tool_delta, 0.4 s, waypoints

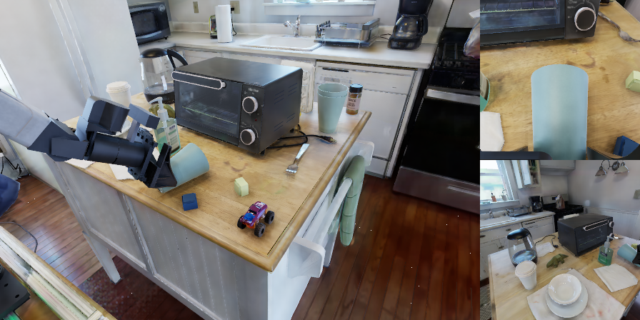R -206 388 535, 59 58 56, 68 1 -73, 74. Camera 423, -3 54 84, 100 5 0

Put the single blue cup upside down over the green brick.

R499503493499505499500
